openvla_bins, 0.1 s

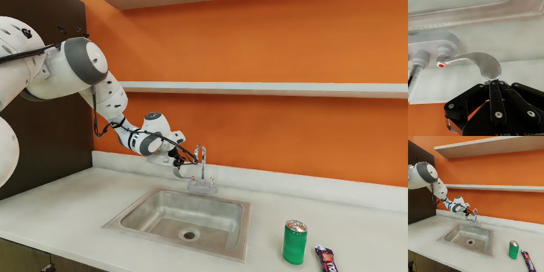R -135 165 1027, 20 72 66, -92 -9 37, 0. Camera 538, 3 -99 -16

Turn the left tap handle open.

128 130 114 128 128 128 0
